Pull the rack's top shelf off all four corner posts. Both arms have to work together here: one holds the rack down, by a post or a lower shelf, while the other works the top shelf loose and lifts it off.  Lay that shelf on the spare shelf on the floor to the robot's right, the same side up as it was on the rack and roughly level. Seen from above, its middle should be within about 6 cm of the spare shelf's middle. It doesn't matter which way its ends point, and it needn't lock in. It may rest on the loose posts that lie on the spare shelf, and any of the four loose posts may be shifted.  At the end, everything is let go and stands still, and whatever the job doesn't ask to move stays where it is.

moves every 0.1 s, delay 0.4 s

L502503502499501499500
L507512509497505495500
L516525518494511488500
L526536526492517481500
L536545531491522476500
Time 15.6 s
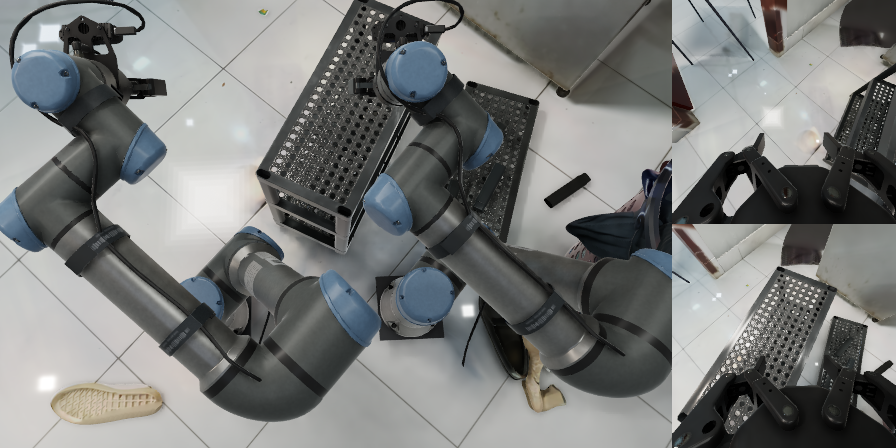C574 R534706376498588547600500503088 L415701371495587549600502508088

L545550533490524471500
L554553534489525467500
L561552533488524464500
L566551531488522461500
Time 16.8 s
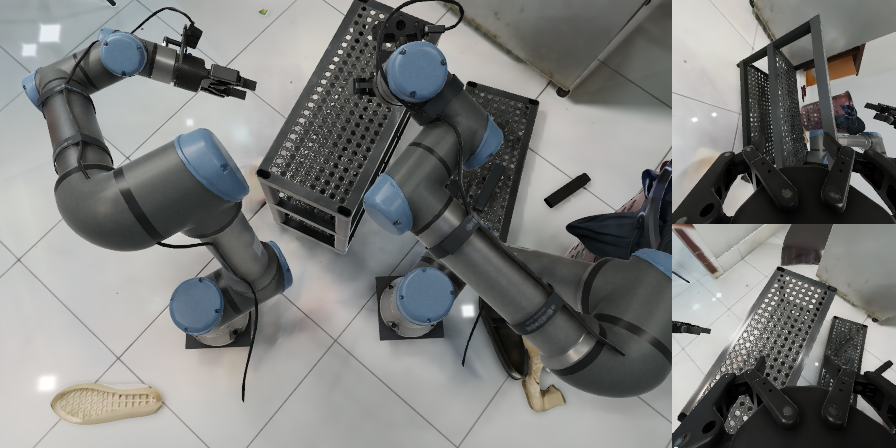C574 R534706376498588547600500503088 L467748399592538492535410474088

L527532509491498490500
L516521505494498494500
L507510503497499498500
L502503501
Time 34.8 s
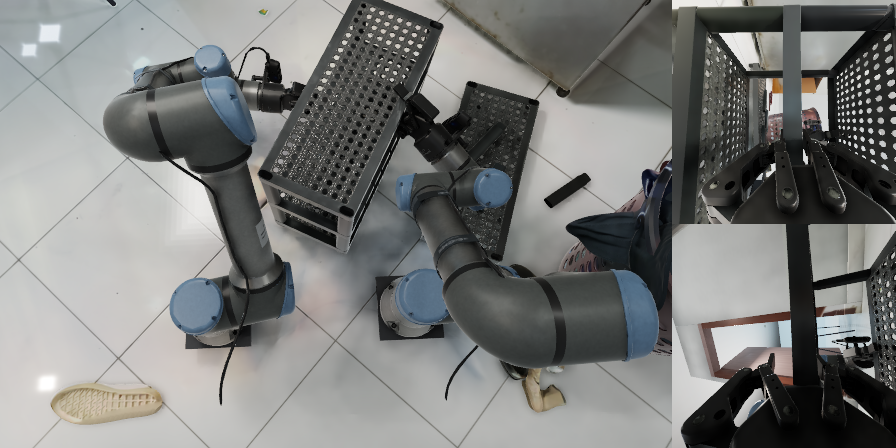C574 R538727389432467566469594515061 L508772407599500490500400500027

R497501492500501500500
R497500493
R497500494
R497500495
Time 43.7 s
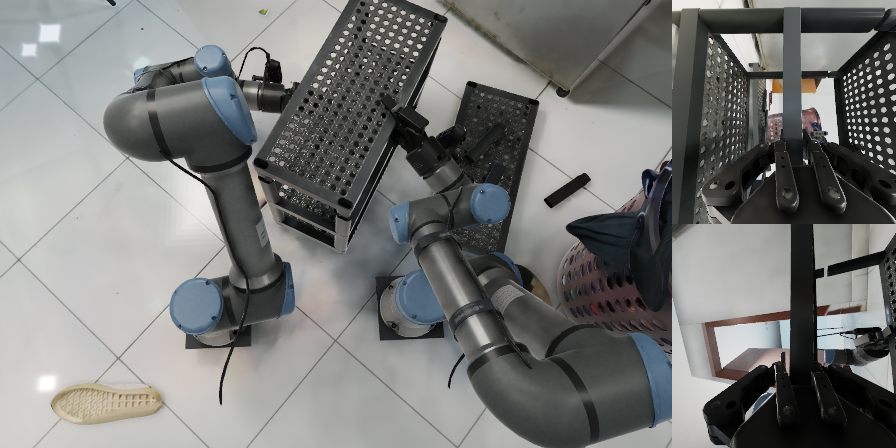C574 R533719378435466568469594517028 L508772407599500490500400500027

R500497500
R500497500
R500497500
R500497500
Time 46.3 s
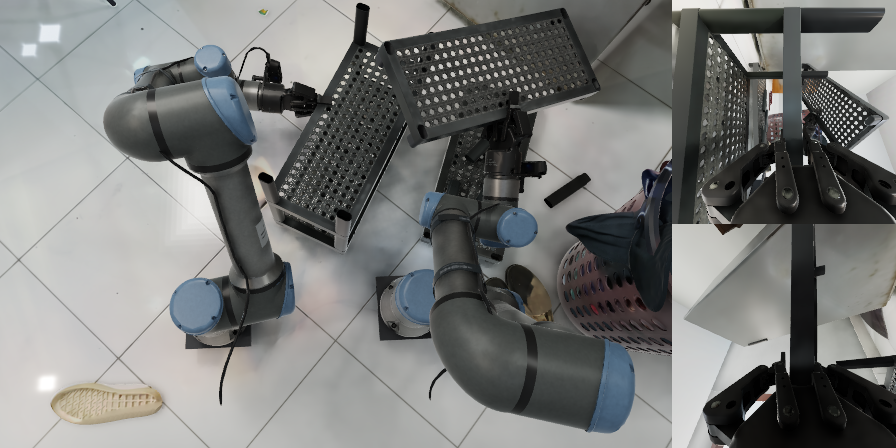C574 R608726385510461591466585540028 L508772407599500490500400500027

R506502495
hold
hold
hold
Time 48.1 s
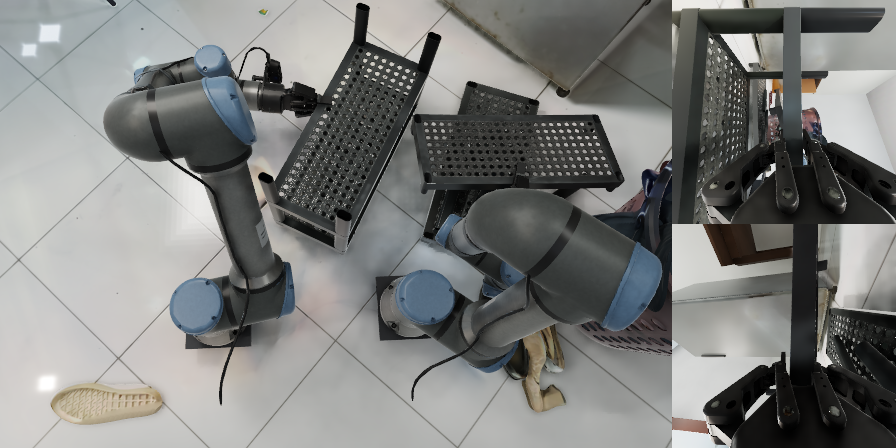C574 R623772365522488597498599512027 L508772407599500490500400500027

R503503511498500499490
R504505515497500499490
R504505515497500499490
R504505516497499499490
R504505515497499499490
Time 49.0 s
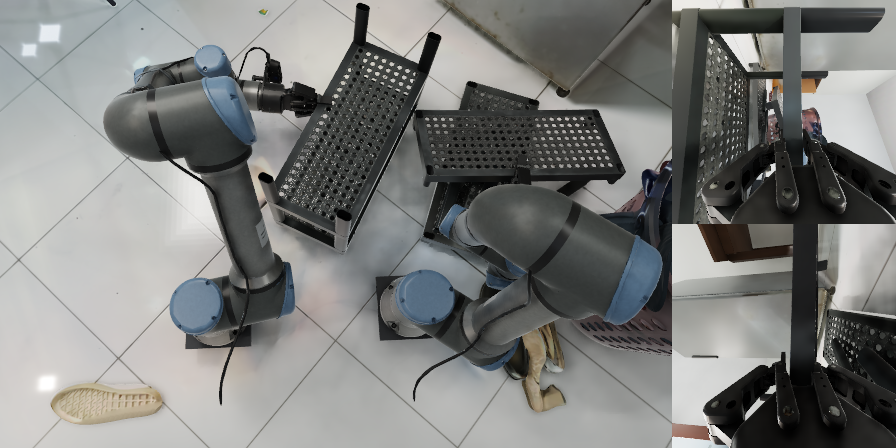C574 R626774371521492597500600508027 L508772407599500490500400500027

R503511512497499499490
R501507508
R500510505498500498490
R500513504
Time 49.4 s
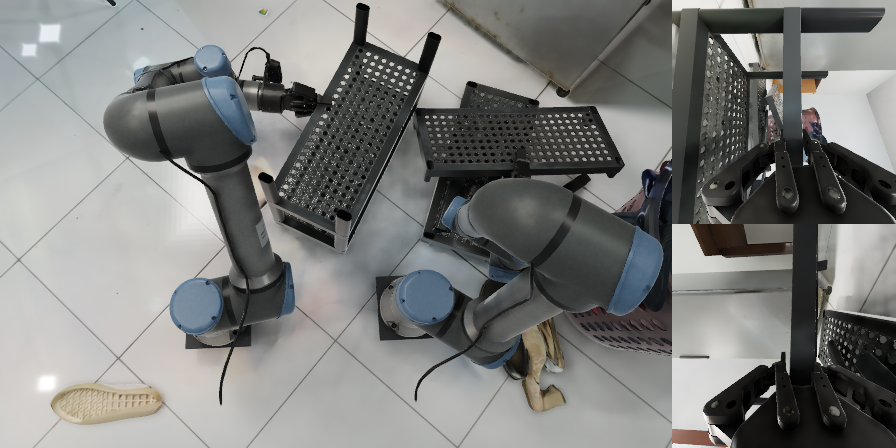C574 R627777376521496598501600504027 L508772407599500490500400500027

R500516504498500498490
R498513499
R496510494
R497507493
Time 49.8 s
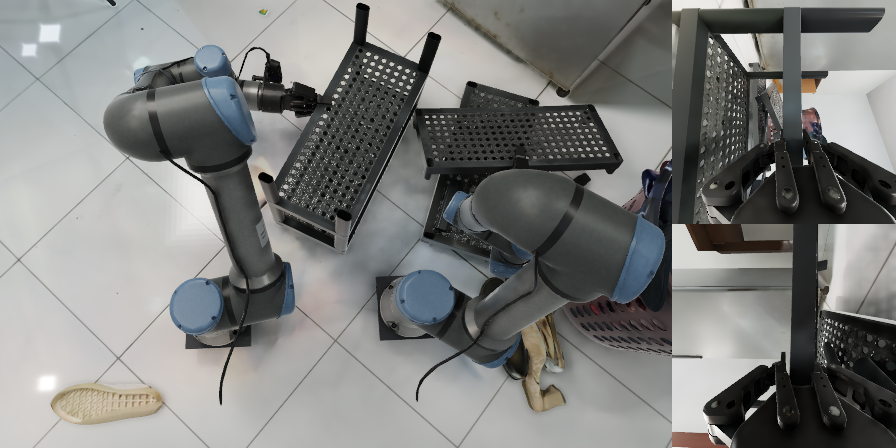C574 R627779379520498598502600501027 L508772407599500490500400500027

R496504492
R496501491
R495501489
R496499491
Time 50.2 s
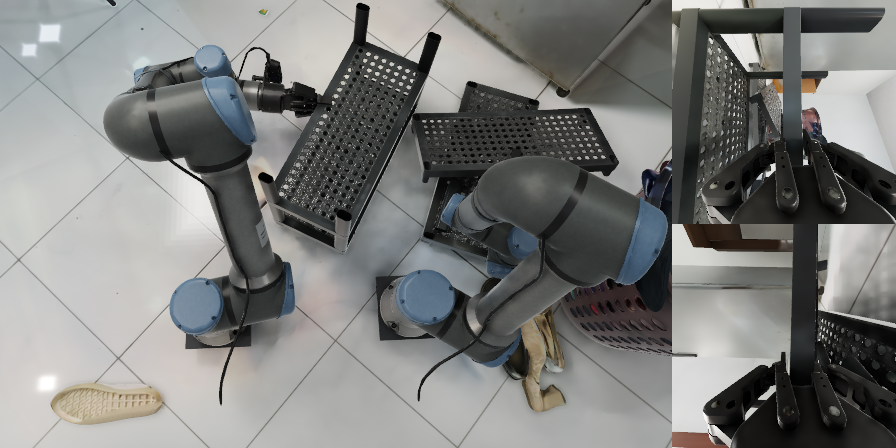C574 R627784379520499598504600500027 L508772407599500490500400500027

R496500491
R496500492
R497500494
R497500495
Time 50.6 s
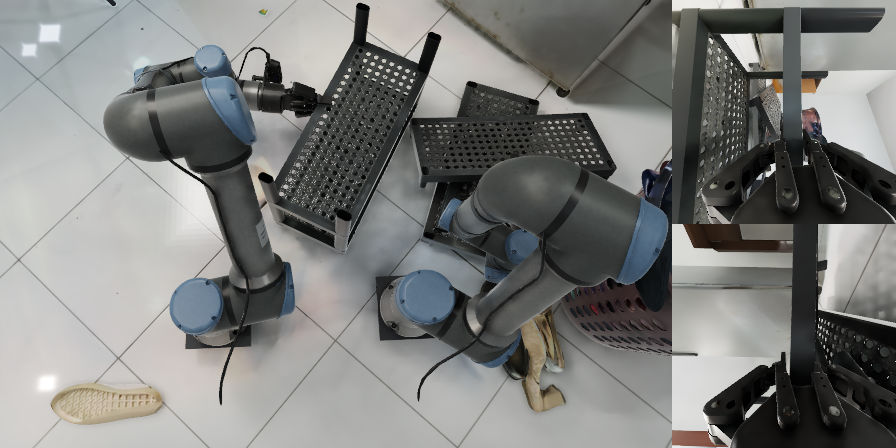C574 R625785376520500598504600500027 L508772407599500490500400500027

R497500495
R497501495
R498501495
R498501495
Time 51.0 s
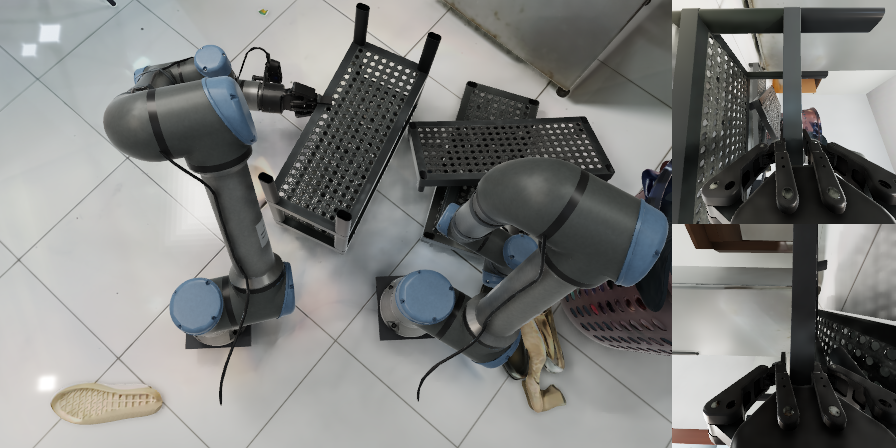C574 R624785373520500598504600500027 L508772407599500490500400500027

R498501495
R498501496
R498501497
R498501497
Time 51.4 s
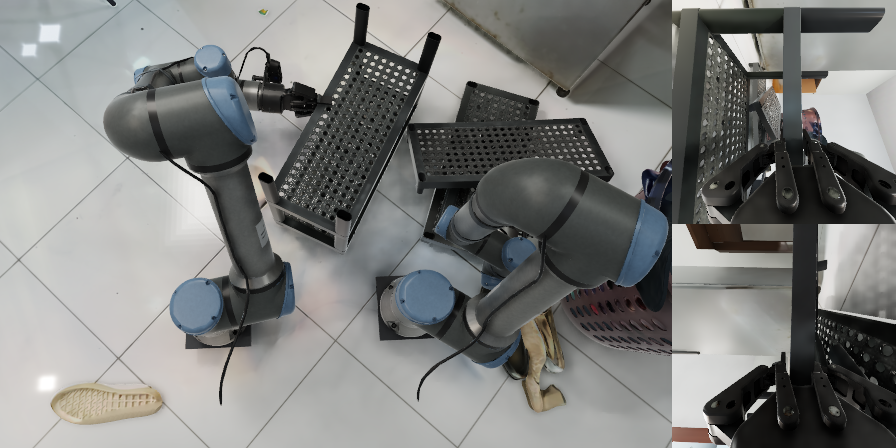C574 R623786371520499598504600500027 L508772407599500490500400500027

R498501497
R498501497
R498501497
R499501497
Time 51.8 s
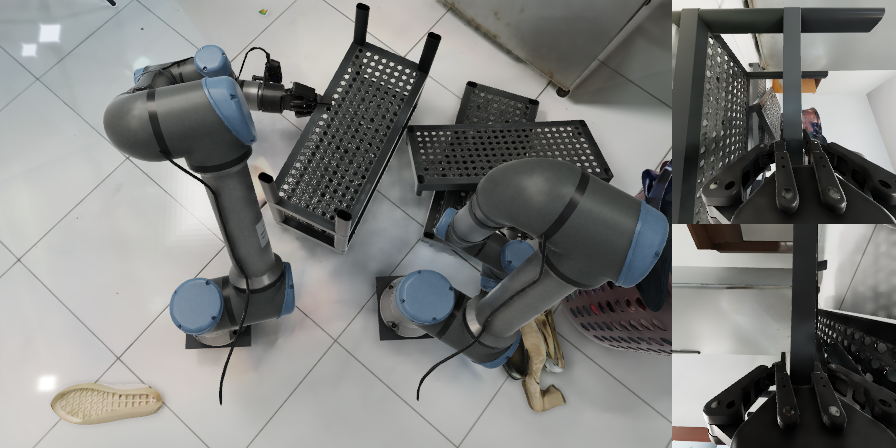C574 R622786370520499598504600500027 L508772407599500490500400500027

R499501497
R499501497
R498501497
R498501497
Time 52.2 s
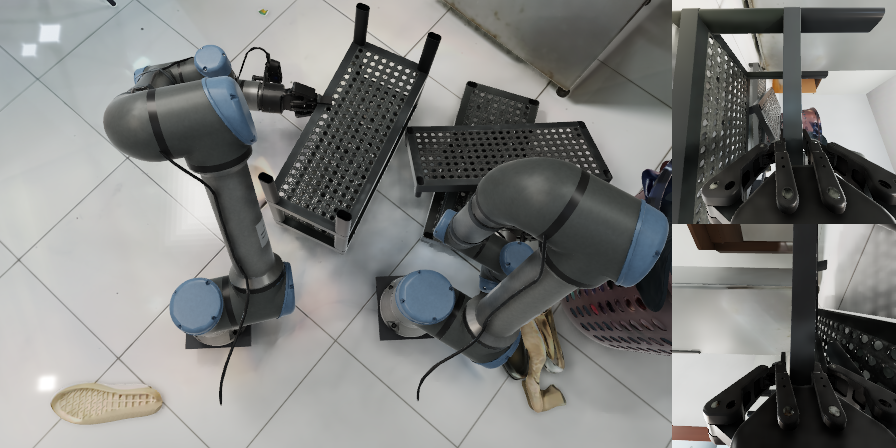C574 R622786369520499598504600500027 L508772407599500490500400500027

R498501497
R499501497
hold
hold
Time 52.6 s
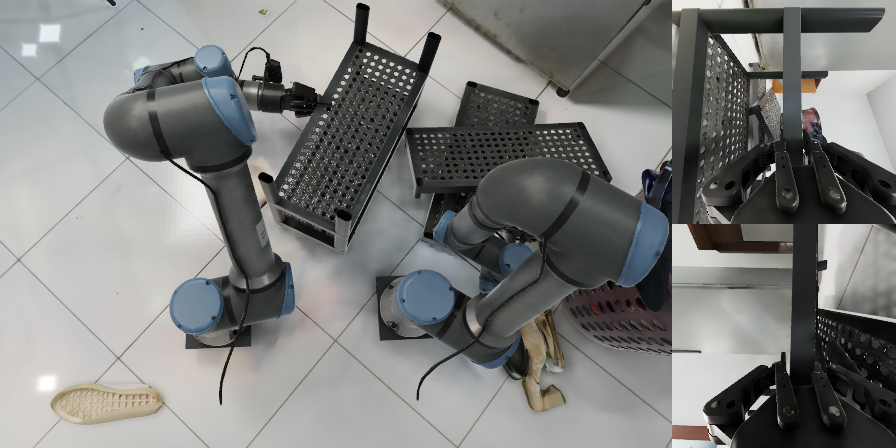C574 R622786368520499598504600500027 L508772407599500490500400500027

hold
hold
R500506500493500502490 L500500500500500500540
R500511501487500504490 L500500500500500500540
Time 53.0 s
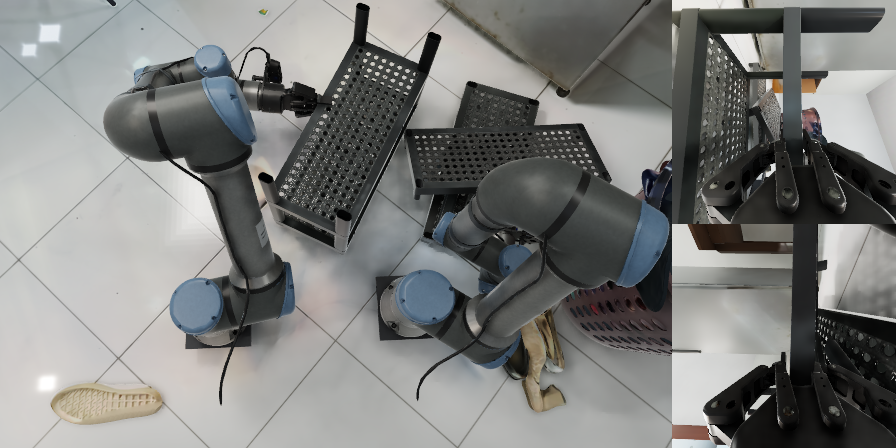C574 R621786368520499598504600500027 L508772407599500490500400500027

R501512501482500503516 L500500500500500500540
R500510501481500500516 L500500500500500500535
R500506502481500498540 L500500500500500500523
R500503503481501498540 L500500500500500500511
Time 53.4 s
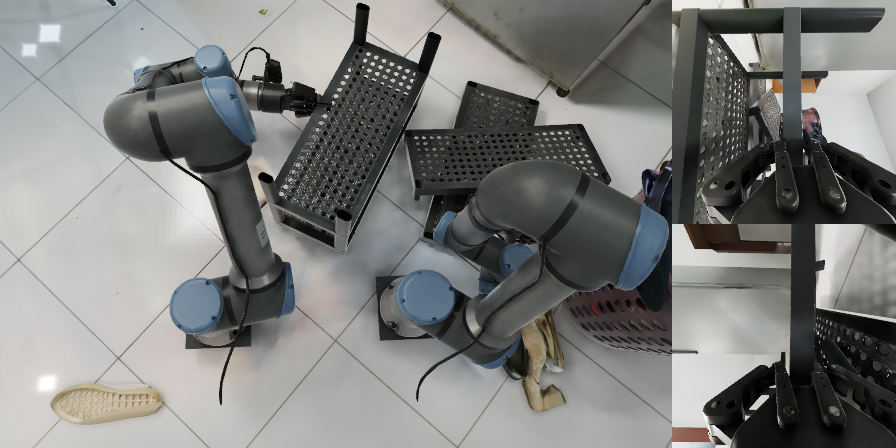C574 R621787368520502598503600498028 L508772407599500490500400500027

R500501503482502498534
R500501503482502498521
R500501503482501498508
R501501503482501498500
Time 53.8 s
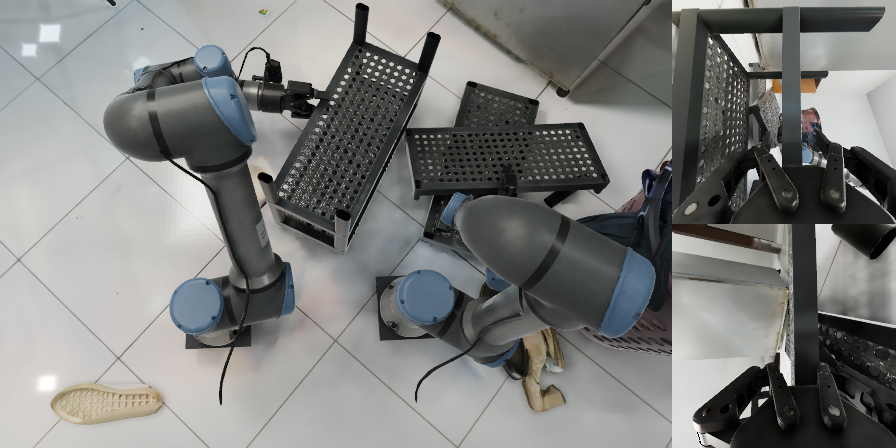C574 R621791368521528594501596471051 L508772407599500490500400500070

R500504501482501498500
R499507499482502498500
R499509497481501498500
R499509496481501497500
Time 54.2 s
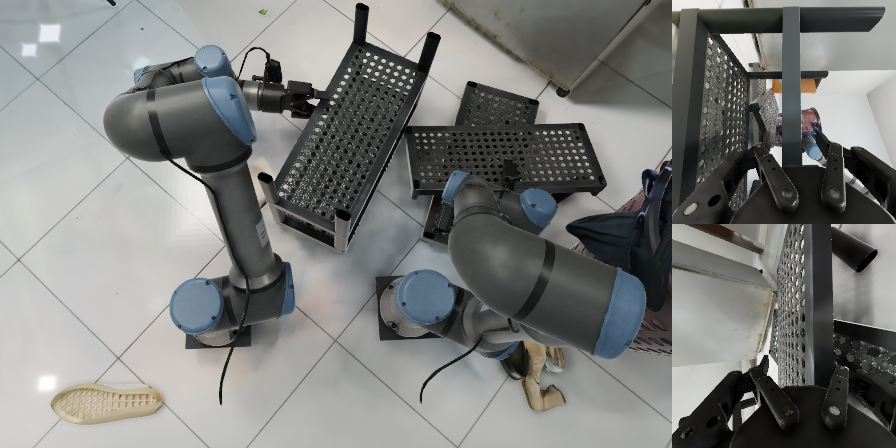C574 R622792369523546586502588452079 L508772407599500490500400500070

R500508497484501498500 L494500500
R499507497486501498500 L488500501
R499506498488501499500 L484500501
R497503493492500499500 L486500501
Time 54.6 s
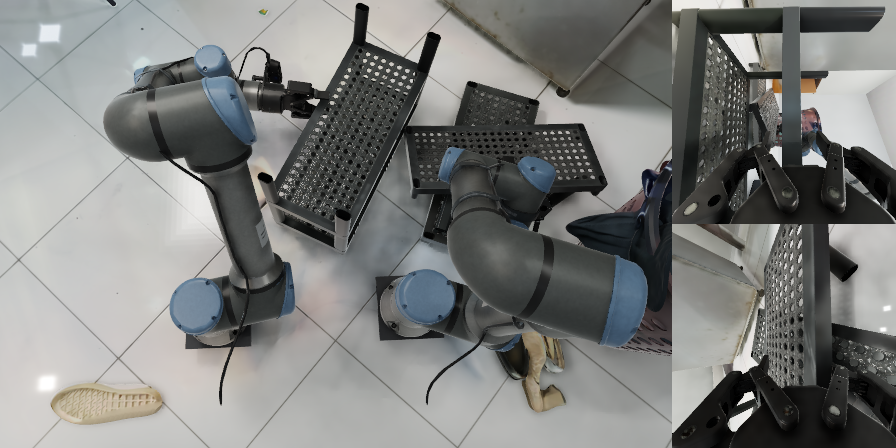C574 R622794369526567570503572431079 L508772407599500490500400500070

R495501488497500500500 L488501501
R494499484 L490501501
R494499484 L490502501
R494499484 L490502501
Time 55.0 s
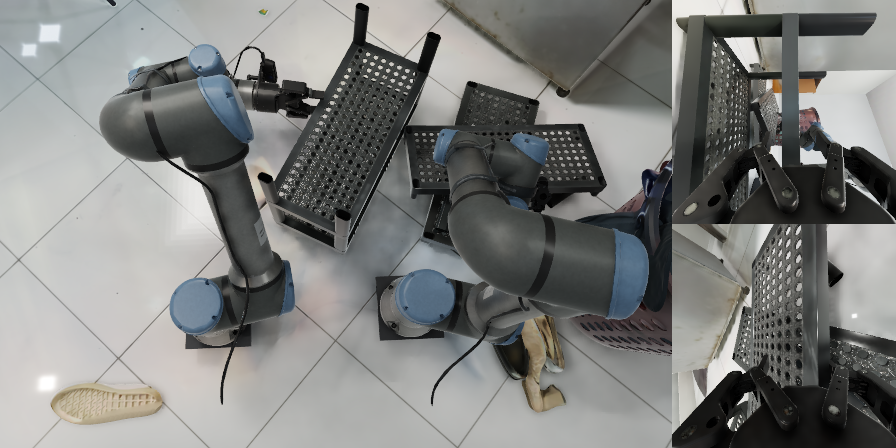C574 R621796368528576558504560420079 L505772407599500490500400500070

R496499488 L492502501
R498498488 L492501501
R500497487 L491501501
R500496483 L489501501
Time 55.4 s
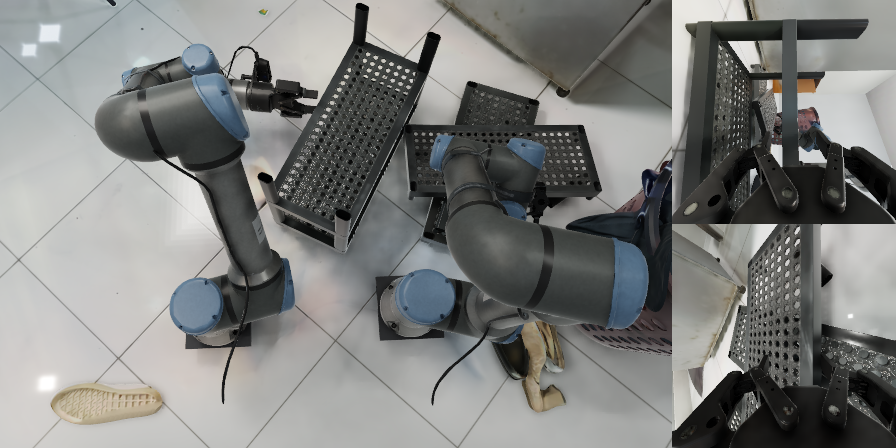C574 R619796362528578556504558418079 L501772407599500490500400500070

R501496483 L489501501
R501496484 L490501501
R496488483 L491492501
R490479483 L493482500
